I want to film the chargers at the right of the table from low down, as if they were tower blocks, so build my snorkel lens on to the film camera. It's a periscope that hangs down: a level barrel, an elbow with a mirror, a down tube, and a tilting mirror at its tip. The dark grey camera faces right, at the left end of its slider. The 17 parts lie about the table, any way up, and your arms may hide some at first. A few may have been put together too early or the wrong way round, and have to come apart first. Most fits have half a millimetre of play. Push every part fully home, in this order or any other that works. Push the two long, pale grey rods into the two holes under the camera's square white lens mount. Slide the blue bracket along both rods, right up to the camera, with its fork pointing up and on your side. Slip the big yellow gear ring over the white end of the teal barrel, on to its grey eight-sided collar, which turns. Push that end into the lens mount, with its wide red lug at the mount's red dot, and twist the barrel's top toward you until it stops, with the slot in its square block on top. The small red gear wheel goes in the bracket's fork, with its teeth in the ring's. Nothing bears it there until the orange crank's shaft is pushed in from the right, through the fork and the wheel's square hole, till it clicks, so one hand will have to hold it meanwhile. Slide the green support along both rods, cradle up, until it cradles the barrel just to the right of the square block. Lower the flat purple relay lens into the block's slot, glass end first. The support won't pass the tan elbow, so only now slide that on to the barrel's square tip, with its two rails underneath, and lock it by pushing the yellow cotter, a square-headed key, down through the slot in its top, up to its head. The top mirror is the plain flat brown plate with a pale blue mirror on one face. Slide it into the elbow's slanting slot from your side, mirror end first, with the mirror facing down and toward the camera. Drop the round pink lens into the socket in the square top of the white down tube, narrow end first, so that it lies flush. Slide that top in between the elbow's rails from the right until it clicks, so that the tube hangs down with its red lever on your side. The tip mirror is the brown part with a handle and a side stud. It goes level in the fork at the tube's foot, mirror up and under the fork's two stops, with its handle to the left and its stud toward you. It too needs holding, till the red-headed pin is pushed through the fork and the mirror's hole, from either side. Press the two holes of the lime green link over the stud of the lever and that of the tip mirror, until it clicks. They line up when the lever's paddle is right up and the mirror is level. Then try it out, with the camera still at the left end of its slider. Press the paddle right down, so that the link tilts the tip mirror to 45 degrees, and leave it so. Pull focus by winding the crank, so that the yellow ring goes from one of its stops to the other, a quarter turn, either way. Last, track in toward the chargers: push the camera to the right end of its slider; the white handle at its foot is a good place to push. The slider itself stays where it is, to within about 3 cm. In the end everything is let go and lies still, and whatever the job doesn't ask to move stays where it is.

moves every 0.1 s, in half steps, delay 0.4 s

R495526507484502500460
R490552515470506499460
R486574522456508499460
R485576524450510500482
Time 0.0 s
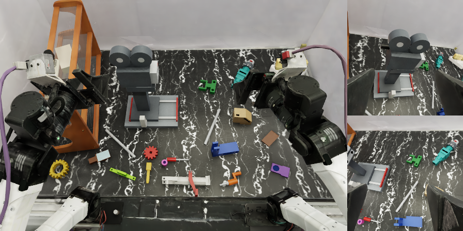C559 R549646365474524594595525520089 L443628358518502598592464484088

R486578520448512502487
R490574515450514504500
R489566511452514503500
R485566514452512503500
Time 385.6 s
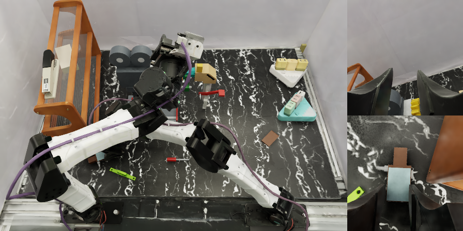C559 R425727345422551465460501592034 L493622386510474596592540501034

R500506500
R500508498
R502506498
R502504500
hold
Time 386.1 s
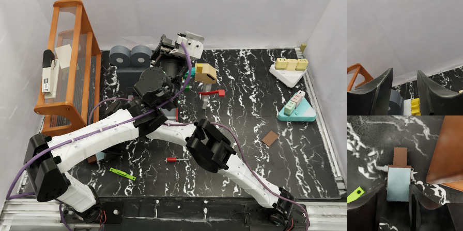C559 R425727345422551465459500591034 L493622386510474596592540501034

hold
R500486498
R500470498
R510442501
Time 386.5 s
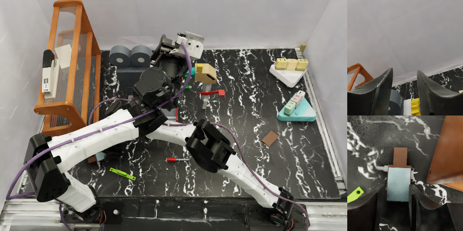C559 R425727345422551465459501591034 L493622386510474596592540501034

R519416506
R521418506
R529416505502504504490
R533408508507508505490
R543410509507512505490
R546416513509514505490
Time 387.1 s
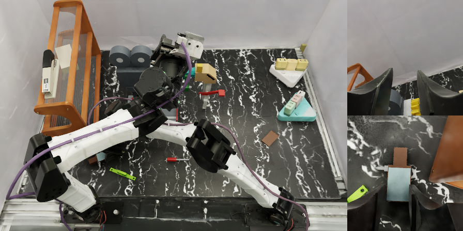C559 R427727344424553463459504591034 L493622386510474596592540501034

R552428518511518505490
R561438521510522503490
R573440522512528501490
R579434525512530501490
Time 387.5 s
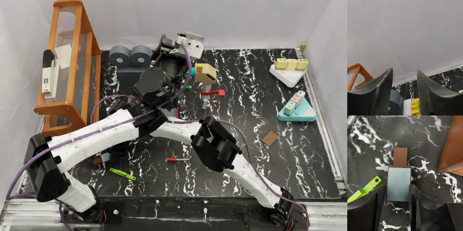C559 R433723342425555463459507591034 L493622386510474596592540501034

R567432527514528502490
R568430529515528506490
R571436526515530506490
R583446523514530502490
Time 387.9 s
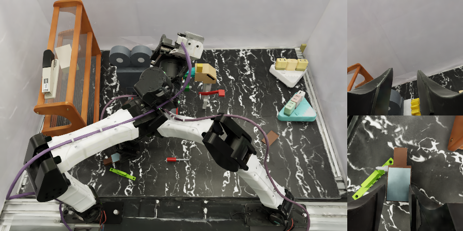C559 R444720341426558467465508593034 L493622386510474596592540501034

R585442525515530504490
R584438527517528506490
R588442526517528506490
R561452525515524506490
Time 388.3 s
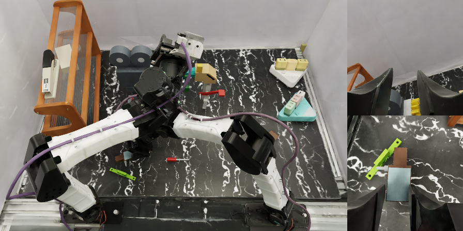C559 R456715341424560475474506596034 L493622386510474596592540501034

R561454523515522506490
R567456523513522507490
R587458522513524507490
R567458523513520507490
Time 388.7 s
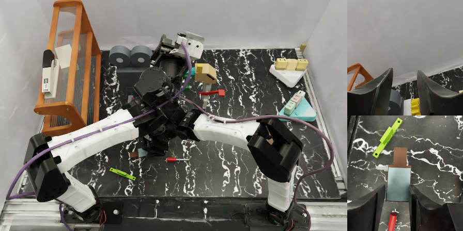C559 R469710341423561485483502598034 L493622386510474596592540501034

R565454525515518508490
R569456522513516507490
R589464522513518505490
R570466518511514505490
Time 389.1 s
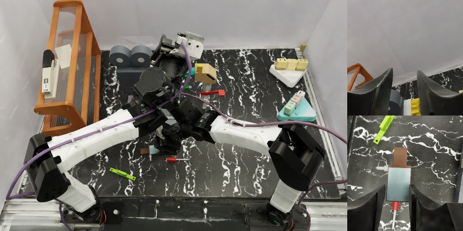C559 R479706342421561492489499599034 L493622386510474596592540501034

R570462514511510505490
R572466512507508505490
R588468514504508504490
R571474508504506504490
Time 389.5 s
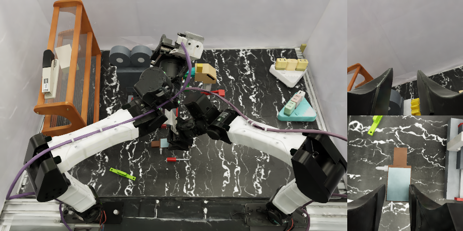C559 R489700346418558501497495600034 L493622386510474596592540501034

R565470507502502504490 L501510494505506508506
R565472507500502502490 L501522488508510517506
R576468514496502502490 L502530482511516523500
R560466513 L498506480512514517500
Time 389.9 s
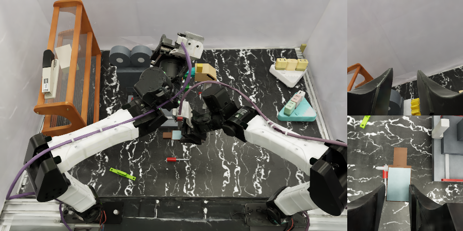C559 R499694350417555508503491600034 L493622386510474596592540501034

R550452518500502504490 L495484474517516512500
R547446525500500504490 L495480470521518510500
R557440538496504502490 L494494468522522516500
R539456560494510501490 L498506468522524520500
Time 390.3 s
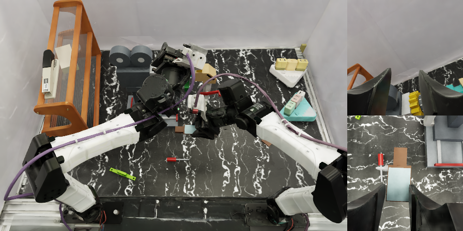C559 R508692353417555509506492600034 L494630386514477596588548498039

R511482563488510499490 L500508468523524522500
R490500557486508498490 L503504470522524520500
R492504535488506497490 L504510465525526523500
R498496514494506499490 L504518461527528525500
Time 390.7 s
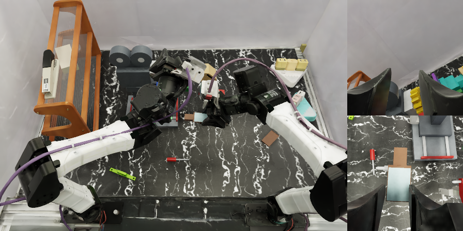C559 R517683361416552514511491599034 L494635383525475594581558494039

R502492498496504500490 L503530455530532531500
R504490496 L505534455530534533500
R504490496 L507534455532534533500
R504490496 L509532453532534531500
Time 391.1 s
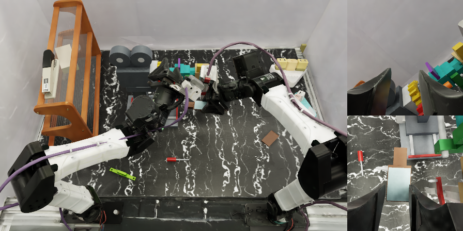C559 R516683371417554514513495599034 L494642380538474589571570490039

R504490496 L511536451532536531500
R502490498 L511540451532536531500
R502490498 L509542451534536530500
R502490500 L511542451534536530500
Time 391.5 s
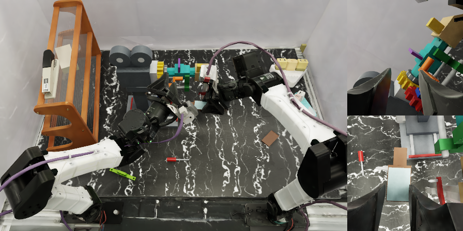C559 R516683370417554514514496599034 L494654375555477581553584488039

R502490500 L510518461528528519500
R502492500 L512522462526528519500
R502496502 L512534462527528521500
L509536469522524520500
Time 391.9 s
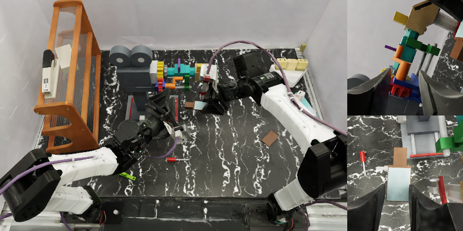C559 R516683370417554513515498599034 L494667370570484569533594488039

L509544469521522522500
L511530471522522518500
L509528471522520514500
L507526475517518512500
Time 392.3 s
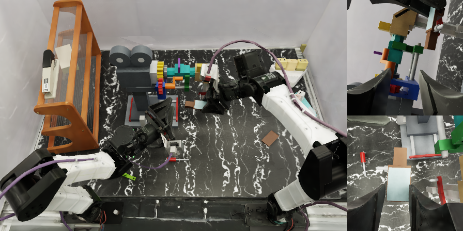C559 R516681370417554514515497599034 L494675366580488559519598494039

L506508479515514506500
L511488491514510500500
L518478500512506497500
L521480506508504495500
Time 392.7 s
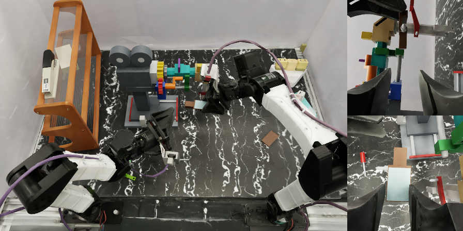C559 R516681370417554514515497599034 L495685363586495552507600498039

L523476509508504495500
L524464513509504493500
L526458515511504491500
L526462513509504491500
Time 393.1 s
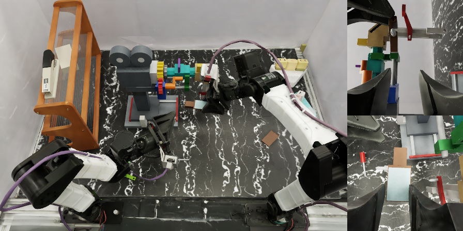C559 R517681370417554514515497599034 L496688362587498548503600500039

L523466507507504491500
L519466504509504491500
L514464502509504491500
L514466500509504491500
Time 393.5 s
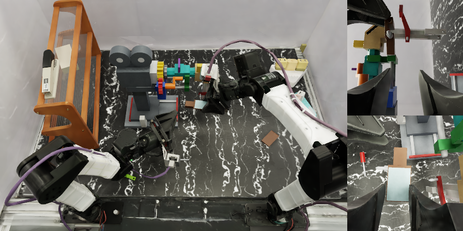C559 R517681370417554514515497599034 L498688364588498548502600500039

L514464500509504491500
L514464500509504491500
L512468499507502493500
L508482497504502496500
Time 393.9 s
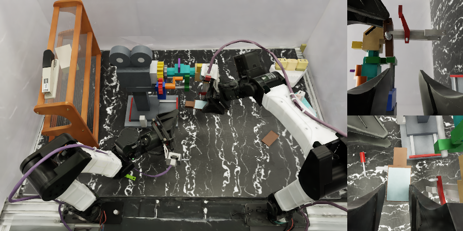C559 R517681370417554514515497599034 L498689364588498548502600500039

L506494495
hold
hold
hold
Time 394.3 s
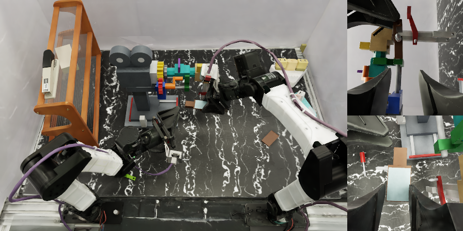C559 R517681370417554514515497599034 L500685365588494548505600503039

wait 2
L511492509502500502508
L522488516502500502508
L524490517502498504506
L522508520499498506500
L518528518493498509500
L512534519493496511500
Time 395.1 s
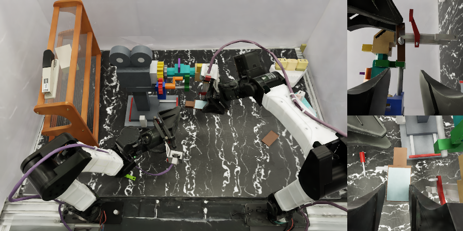C559 R517681370417554514515497599034 L501683365588492547506600504043

L512528517493496509500
L510522517495496507500
L512522519495498507500
L508524517495496507500
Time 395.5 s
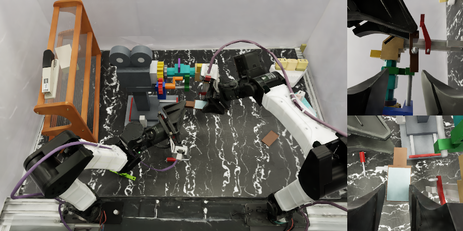C559 R517681370417554514515497599034 L505679367589490545508599507046

L508524515495496507500
L508524515495496507500
L506524513495496507500
L503524510495496507500
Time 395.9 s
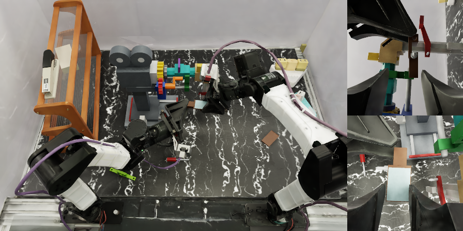C559 R517681370417554514515497599034 L507679368589490545508599507046

L499524508495498509500
L499524506495498509500
L499524506495498507500
L499522506495498507500
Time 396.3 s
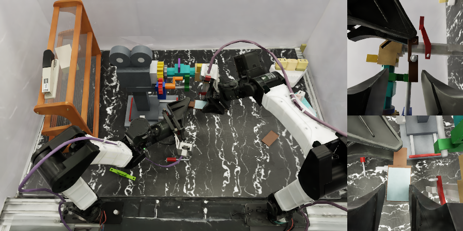C559 R517681370417554514515497599034 L508679370589490545508599507046

L499518506497498506500
L499516506496498504500
L499510506
L498504504
